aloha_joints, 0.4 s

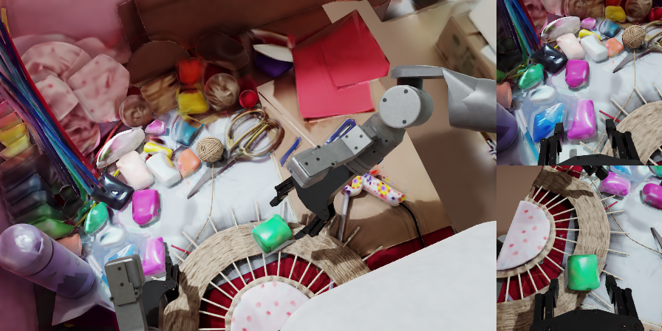R joints 71 56 -106 -100 40 1 44, 303 -59 75, -17 72 -67, 97 23 0, 61. L joints 47 18 6 -135 -16 30 8, 310 180 56, 80 -17 -57, -16 -98 6, 55. Camera 116 85 832, 36 -14 -92, -36 -93 0
[0.825, 0.316, 0.109, -2.352, -0.282, 0.519, 0.141, 0.76, 1.247, 0.970, -1.842, -1.742, 0.698, 0.016, 0.766, 0.84]

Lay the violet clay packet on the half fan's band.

[0.825, 0.316, 0.109, -2.352, -0.282, 0.520, 0.141, 0.76, 1.261, 0.983, -1.836, -1.756, 0.704, 0.023, 0.776, 0.83]
